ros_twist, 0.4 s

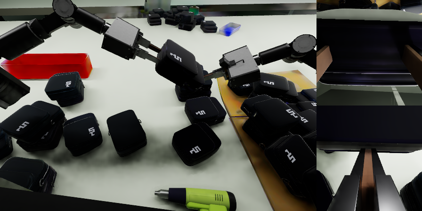R 615 -114 263, 2 87 -50, 100 2 6, 0. L 601 65 353, 5 -89 -46, 100 6 0, 61. Base. Head 6 47. Camera 132 8 612, 68 8 -73, 11 -99 0

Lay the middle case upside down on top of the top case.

right_twist: {linear: {x: -0.001, y: 0.000, z: 0.002}, angular: {x: 0.00, y: 0.00, z: 0.00}}
right_gripper: {position: 0.000}
left_twist: {linear: {x: 0.000, y: -0.001, z: 0.000}, angular: {x: 0.00, y: 0.00, z: 0.00}}
left_gripper: {position: 0.061}
cmd_vel: {linear: {x: 0.000, y: 0.000}, angular: {z: 0.030}}
head: {pan: 0.00, tilt: 0.00}
